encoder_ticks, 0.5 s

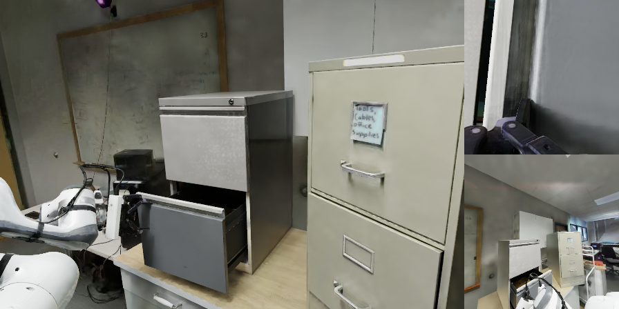R joints -53 -57 91 -140 -58 167 31, 520 281 271, 91 -30 -30, -33 -5 -94, 88. Camera -174 -560 735, 81 54 -23, 55 -83 -5
1445,1401,3088,459,1389,3948,2398,88

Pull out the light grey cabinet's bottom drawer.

1528,1435,3084,391,1412,3929,2400,87
